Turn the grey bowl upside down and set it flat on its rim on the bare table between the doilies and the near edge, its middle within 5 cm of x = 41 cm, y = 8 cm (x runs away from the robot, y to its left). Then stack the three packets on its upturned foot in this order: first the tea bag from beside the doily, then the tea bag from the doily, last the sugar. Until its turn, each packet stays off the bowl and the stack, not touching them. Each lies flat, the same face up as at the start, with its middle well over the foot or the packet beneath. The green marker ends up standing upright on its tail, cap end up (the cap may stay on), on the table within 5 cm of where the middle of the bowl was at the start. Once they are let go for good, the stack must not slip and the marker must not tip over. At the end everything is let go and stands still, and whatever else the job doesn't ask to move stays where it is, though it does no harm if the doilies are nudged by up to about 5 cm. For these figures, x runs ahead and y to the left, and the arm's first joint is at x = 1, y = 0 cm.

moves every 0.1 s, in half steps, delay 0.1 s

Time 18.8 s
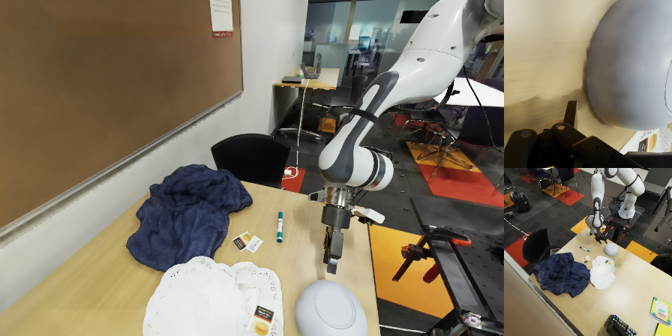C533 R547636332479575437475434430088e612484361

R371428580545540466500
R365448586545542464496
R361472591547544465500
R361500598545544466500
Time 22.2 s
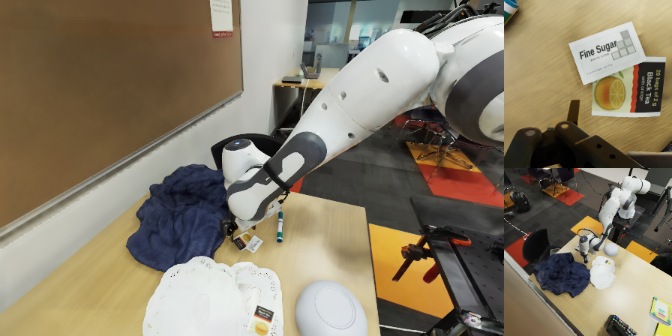C533 R489647370500600500418501443084e572512323

R494520500
R494520500
R496518501
R496518501
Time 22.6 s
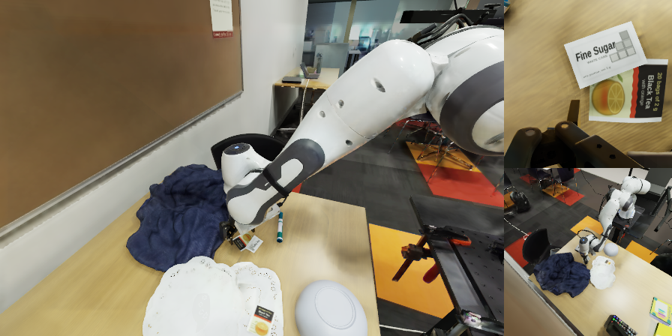C533 R488650369501600501418501443084e571514323

R497518501
R497518501
R497516501
R497516501
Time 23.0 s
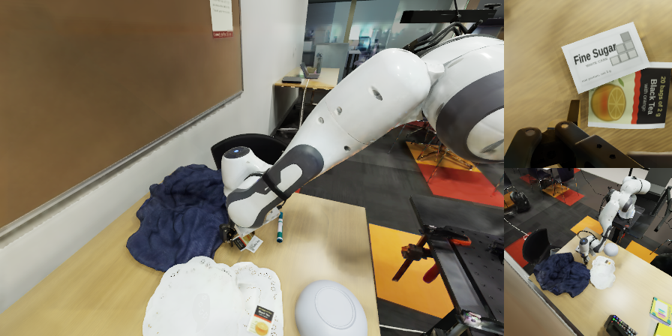C533 R488653369501600501418501443084e571517323

R497516501
R497518501
R500522500
R500524500
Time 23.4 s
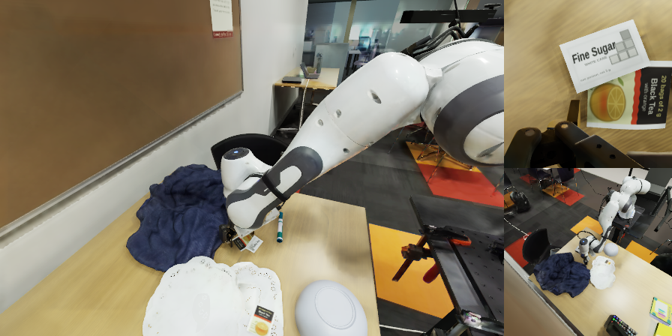C533 R488653370501600501418501443084e571518323

R500500500500500500500
hold
hold
hold
R501500498500500500460
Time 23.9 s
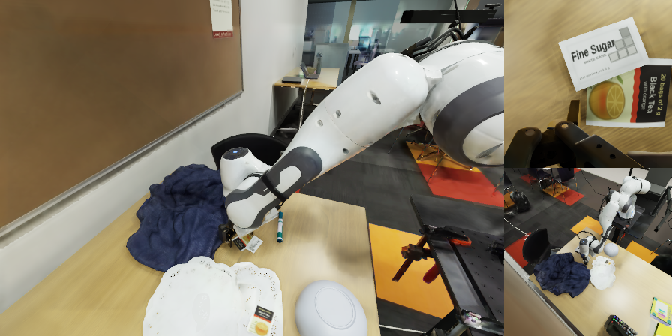C533 R487653370501600501418501443084e571518323

R501500498500500500460
R504502499500500500460
R511508499499500497460
R513512498499500497460
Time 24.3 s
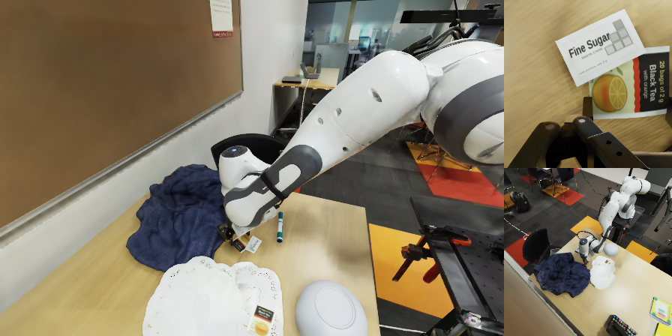C533 R486652370500600501418500443064e571518323

R513512498499500497460
R513512500499500497460
R513512500
R513512498
R513512500
R513512500
R512502502511502506490
R511492504521502513490
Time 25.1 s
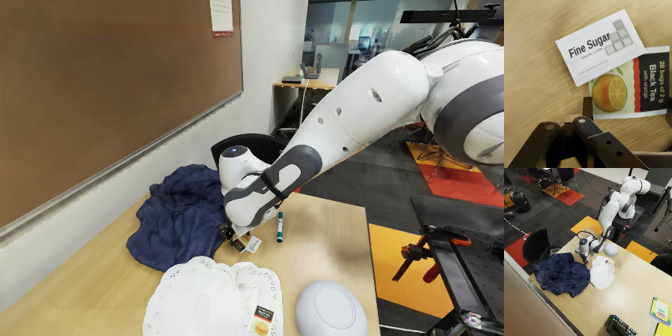C533 R486652370499600501418500443064e571518322

R514484509533500521490
R518478510540500526490
R522470518544500527490
R526466523544500527490
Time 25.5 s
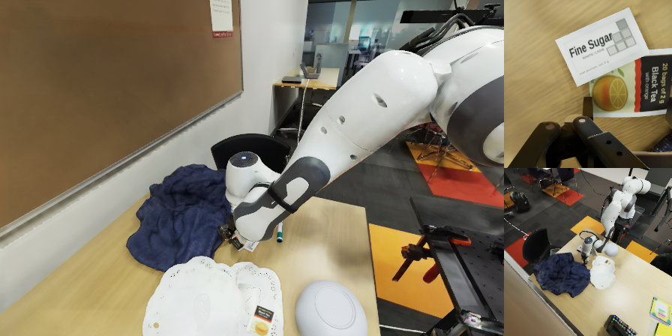C533 R484651372489598516418500443064e570515318

R525460531532502519490
R526456536518502510490
R522438535495502496490
R517420531476502484490
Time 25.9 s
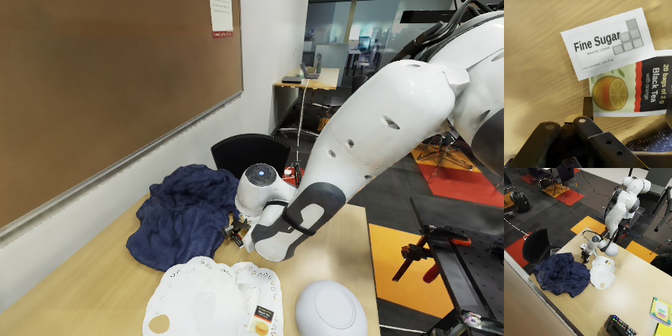C533 R485649375480593530418501443064e569512311

R515426520476500484490
R506438508480498491490
R501460496488496498490
R504486487492496499490
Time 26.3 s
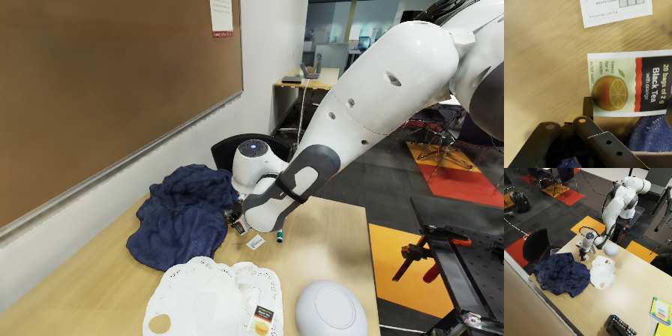C533 R486640380487596523416502445064e570506316

R507498484494494498490
R509500486496494499490
R509496492
R507492498
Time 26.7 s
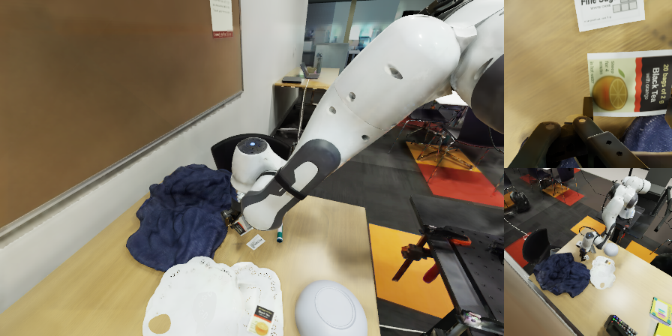C533 R486640378487597521417501444064e571505317

R504490501
R502488501
R500492500
R501496498
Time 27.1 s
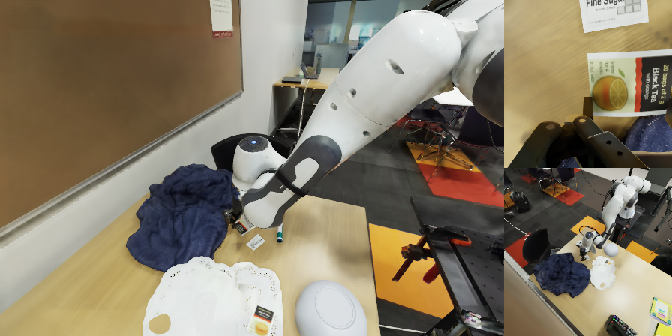C533 R487639379487597520418501443064e571504317

hold
hold
R497504501
R497502501
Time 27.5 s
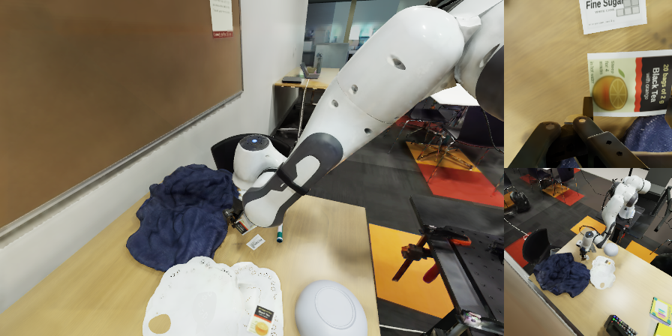C533 R488639378487597520418501443064e571503317

R497502503
R497502501
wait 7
R518498478499500497490
R536492455497498497490
R553486433495498496490
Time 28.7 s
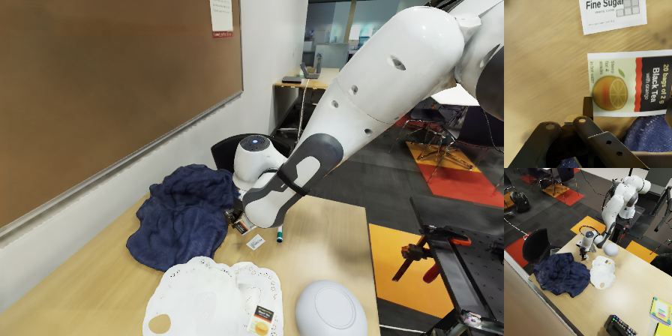C533 R488639378487597520418501443064e571502317

R548480442
R555470436495498496490
R560462431493496496490
R570460422493496496490
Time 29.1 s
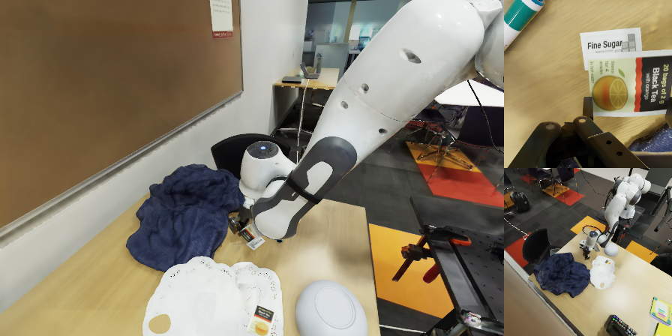C533 R494639370488597519419502441064e571498313

R558466437493498496490
R562464434493498496490
R565464431493496496490
R569464424492496498490
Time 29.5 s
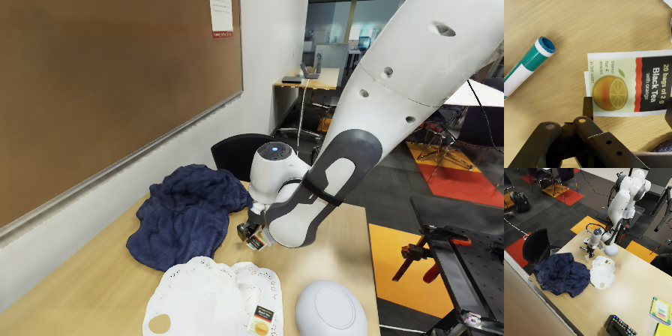C533 R501637361490598517420502440064e573490310

R556468438492496498490
R559466435492496498490
R562464434493496496490
R568464426493496496490
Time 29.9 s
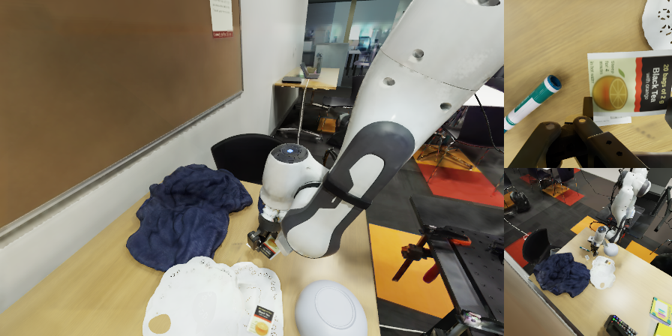C533 R508635352491598515421502438064e575484307

R555468440495496496490
R557468436494496498490
R560468433492496498490
R566468427493496496490
